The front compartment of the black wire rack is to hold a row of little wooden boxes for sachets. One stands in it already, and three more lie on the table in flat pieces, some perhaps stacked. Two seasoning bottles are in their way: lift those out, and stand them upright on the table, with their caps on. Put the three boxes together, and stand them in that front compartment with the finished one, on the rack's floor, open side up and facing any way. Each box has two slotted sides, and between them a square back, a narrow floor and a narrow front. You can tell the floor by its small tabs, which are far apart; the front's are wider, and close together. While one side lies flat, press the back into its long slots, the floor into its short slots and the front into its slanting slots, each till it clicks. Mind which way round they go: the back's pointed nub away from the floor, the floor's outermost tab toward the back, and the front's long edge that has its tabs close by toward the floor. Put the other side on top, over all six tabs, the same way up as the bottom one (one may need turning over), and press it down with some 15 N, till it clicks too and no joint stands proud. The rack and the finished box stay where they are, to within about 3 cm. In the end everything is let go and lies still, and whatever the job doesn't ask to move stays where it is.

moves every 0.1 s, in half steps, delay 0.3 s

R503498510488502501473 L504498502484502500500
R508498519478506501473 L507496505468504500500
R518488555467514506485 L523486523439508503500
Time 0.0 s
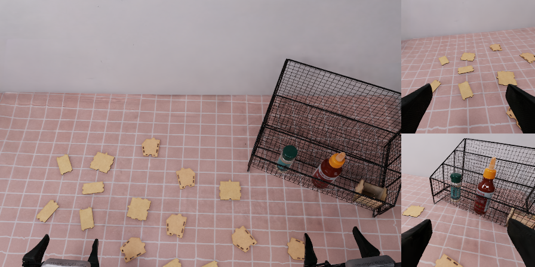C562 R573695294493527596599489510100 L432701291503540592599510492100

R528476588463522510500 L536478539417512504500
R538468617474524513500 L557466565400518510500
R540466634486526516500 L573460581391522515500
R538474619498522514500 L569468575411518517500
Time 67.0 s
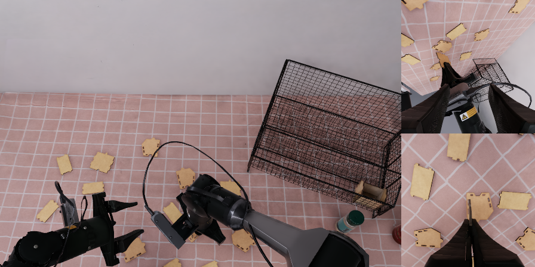C562 R502714304495600501433496574002 L470691299565565540488456589051

R526440521512512514499 L523564473533604560500
R515472510505506507499 L521562476534604554500
R508492503 L521560478532608550500
R506498501 L521560478532612548500
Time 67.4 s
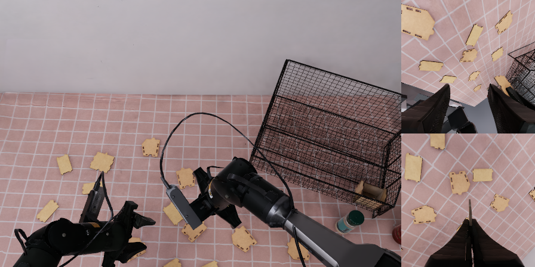C562 R508695311482597515442477578002 L474702292555582515551452572051

R504496500 L521558480531612544500
R504496500 L520556482531610540500
R504498498 L524556483530612536500
L526556483528616534500
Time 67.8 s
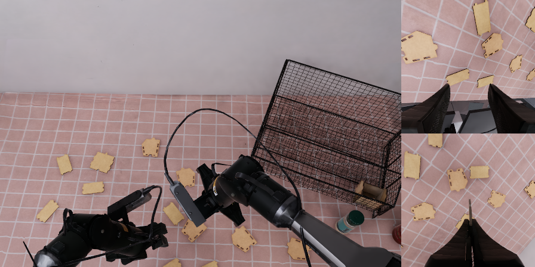C562 R508695311482597515442477578002 L478712286536593499592465519051

L526554485526616533500
L526552485524616531500
L523544491521600525500
L521538492518584520500
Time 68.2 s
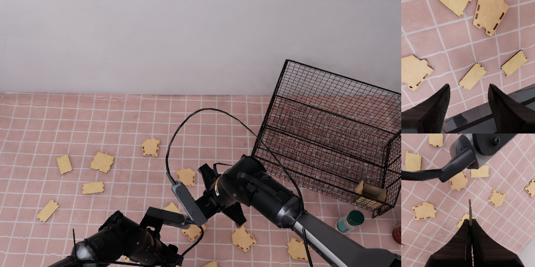C562 R509695311482597515443477579002 L481721282514599494588484456051

L516522500513552512500
L512512503507528505500
L509504507504512498500
L507502507502506498500
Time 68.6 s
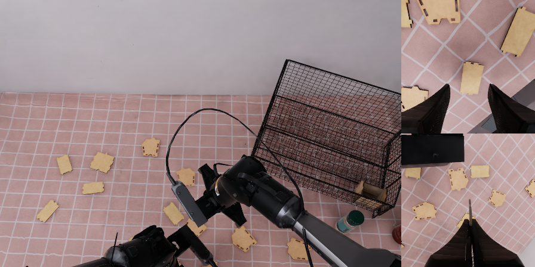C562 R509695311482597515443477579002 L483727279500600498561498421051

L507502507
L507502505
L505502505
L503500504
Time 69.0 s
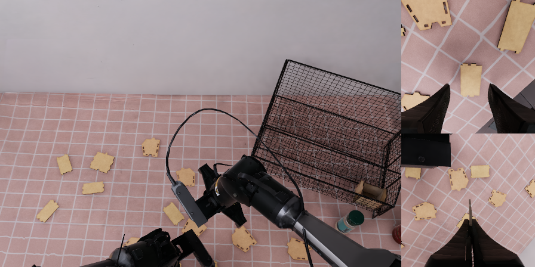C562 R509695311482597515443477579002 L483727279499600499555500416051

hold
hold
hold
hold
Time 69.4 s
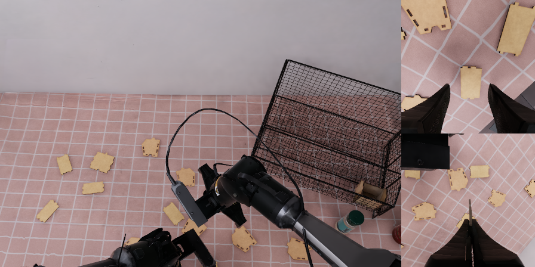C562 R509695311482597515443477579002 L484728280500600500554500416051

L502502498
L502504498
L504512497502502500500
L505518495
L503524494500504500493
L499530494498500500493
L495526493
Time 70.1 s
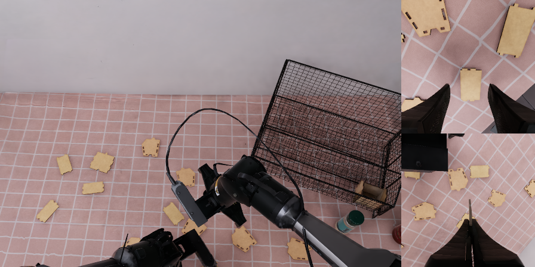C562 R509695311482597515443477579002 L485729280500600501552501415051

L493520493
L495512493
L495508491
L495506491
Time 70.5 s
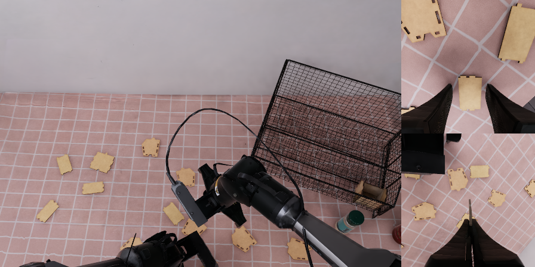C562 R509695311482597515443477579002 L485732280500600502551501414044

L495506491
L493506491
L493506491
L495504493
L495504493
L495504493
L495504493
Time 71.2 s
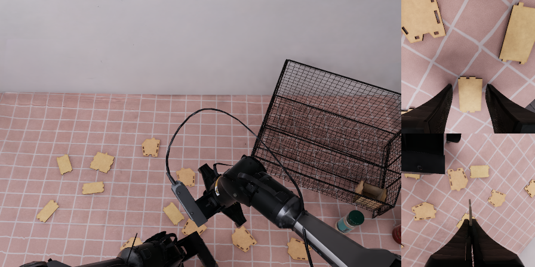C562 R509695311482597515443477579002 L485732280500600501551501414044

L495504493
L495504493
L495504493
L495504493
L495504493
L495504493
L495504493498500502477
L495504493498500502477
L494504497500500504488
L492504499500502504491
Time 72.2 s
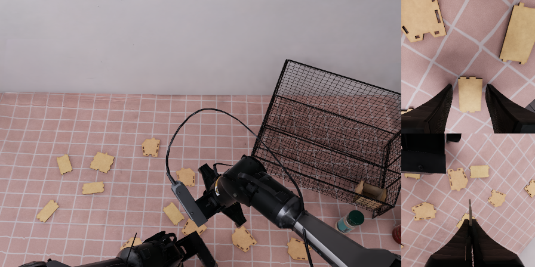C562 R509695311482597515443477579002 L485733280501600501552500415039

L492504499500502504491
L492504499500500504491
L494504499
L494504499
L494502499
L494502499
L494490499
L492478501
L492470501
L496462503
L503464506
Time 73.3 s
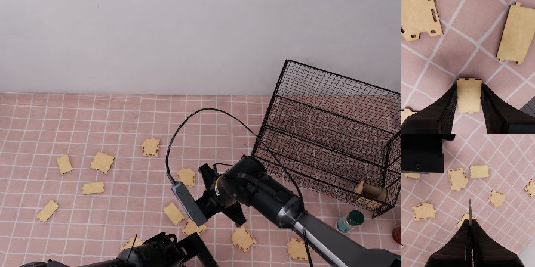C562 R509695311482597515443477579002 L485733279500600500552500415030

L509470509
L515476512505498495490
L514478514505498495490
L516478514505498495490
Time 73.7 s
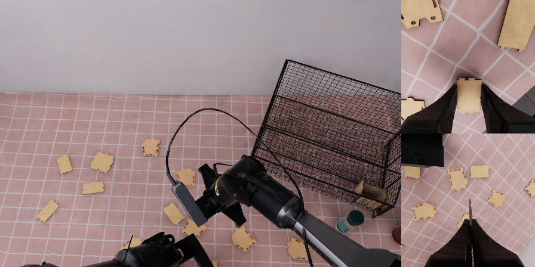C562 R509695311482597515443477579002 L483731278497600499552500414030

L513482510505500495490
L507488505
L502494502
hold
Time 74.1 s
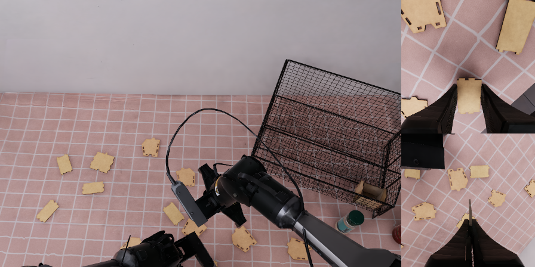C562 R509695311482597515443477579002 L484728279499600500552501415030

hold
hold
L502510500498500500490
L502520500494500497490
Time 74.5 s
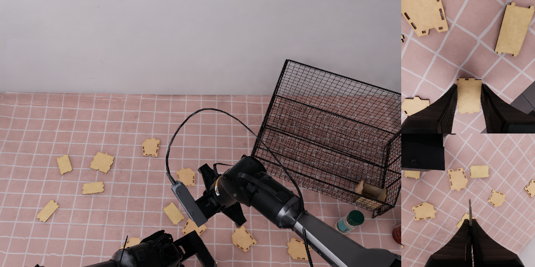C562 R509695311482597515443477579002 L484728279499600501552501415030

L502530502494500497490
L500538500492500497490
L500532498494498497518
L498524496496498500518
L499516494498498500512
L497512494
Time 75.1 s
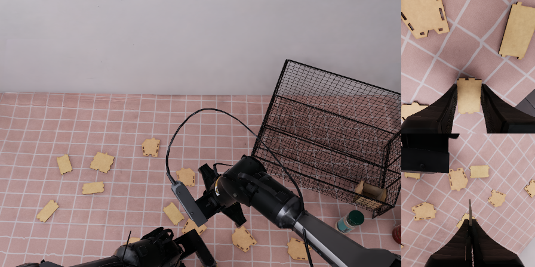C562 R509695311482597515443477579002 L484730280500600499552499415032

L497494494
L497476494
L495464493
L497460496498500502500
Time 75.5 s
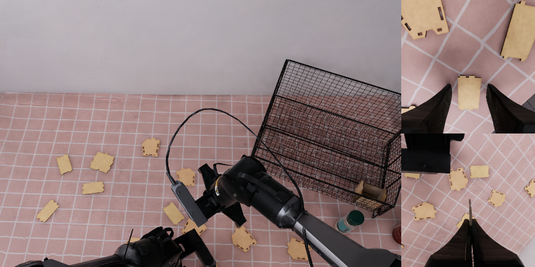C562 R509695311482597515443477579002 L484732280500600498552498415046

L498472498
L498484500
L500492500
L500496500
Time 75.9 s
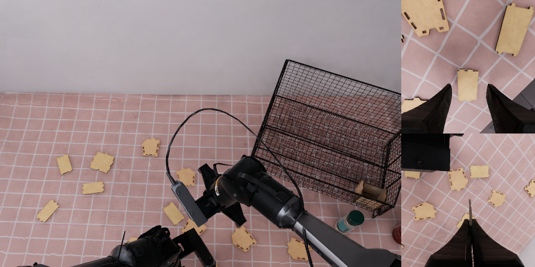C562 R509695311482597515443477579002 L484727280500600497552498415046

L500496502
hold
hold
hold
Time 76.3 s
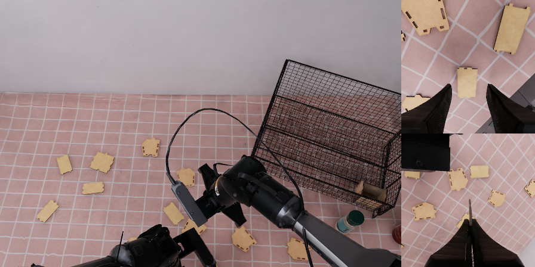C562 R509695311482597515443477579002 L484726280500600497552497415046

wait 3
R509486511504504502499 L501500512500480500505
R518470520507508507499 L501500524500462502505
R534444536513516512499 L500502548500430502500
R546426550518520514499 L498506564498406504500
R543428547518518514499 L497510574497390506500
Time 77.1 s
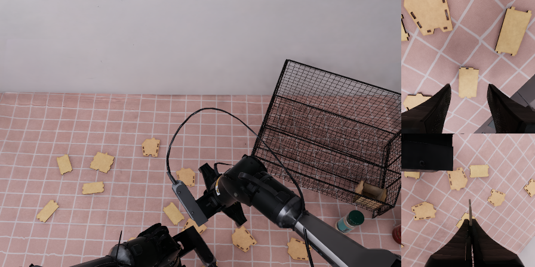C562 R510693312481597517444475579002 L484725281501600498560498420050

R535436543517516512499 L497510576497386506500
R519460526511508507499 L498510580498380504500
R506478515505504505499 L496512584498376502500
R499490508 L496512584500378502500
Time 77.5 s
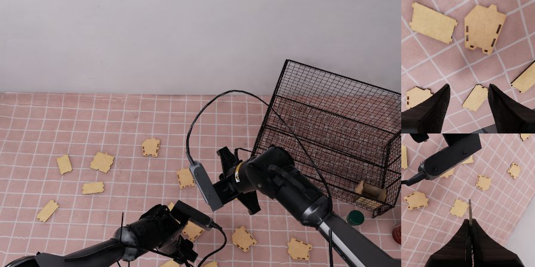C562 R517684318477594526454466582002 L485725292501600499590499457051

R497492506 L496512582500380500500
R496492503 L496510566500402500500
R496492503 L498510552500422500500
R498494504 L497510528498456502500
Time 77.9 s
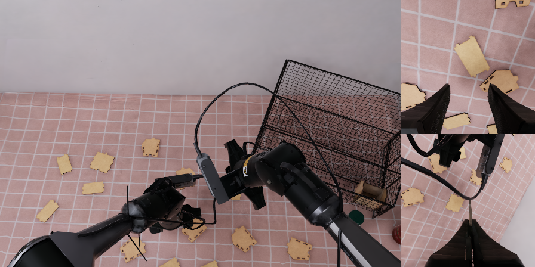C562 R519681321476593529457463583002 L485725308501600500595499532051

R498496502 L497510510498478502500
L496510500498492502500
L498510498
L498510498
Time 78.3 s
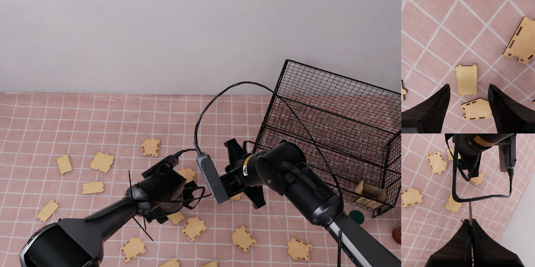C562 R518680321475592530457462582002 L485726315501600502579498561051

L498510498
L498508498
L498506498
L498504498
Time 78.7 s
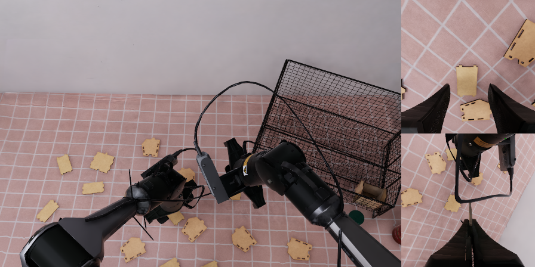C562 R518680321475592530457462582002 L485726315501600501578499562051

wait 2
L500512500
L500520500498502502500
L500530500498502502492
L500534502498502500492
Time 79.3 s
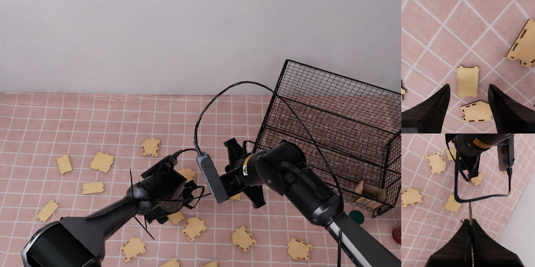C562 R518680321475592530458462582002 L485727314500600501578500562051

L502528502500502498495
L502522502
L502512502
L504506502
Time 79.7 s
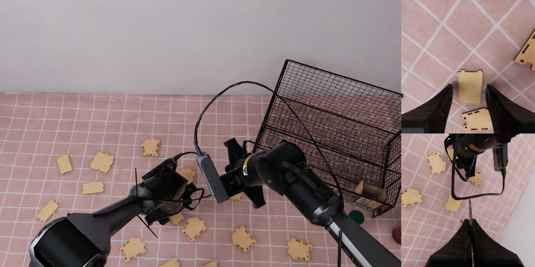C562 R518680321475592530458462582002 L484732314498600499578502562044

L504504502
L504504502
L502506502
L504506502
L502504502
L502504500
L500504498
